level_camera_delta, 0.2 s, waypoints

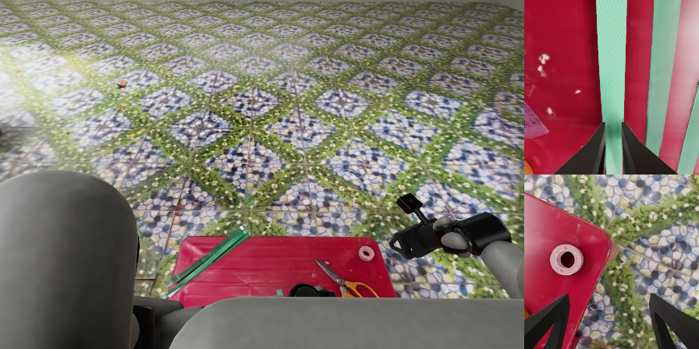R 381 630 359, -17 90 40, 91 -1 41, 65. L 142 715 158, -2 100 -1, -99 -2 -15, 12. Base. Camera 733, 0 72 69, 100 0 0

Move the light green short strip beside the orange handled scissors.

R500500500500500500501 L499504499500500500495 B500500500
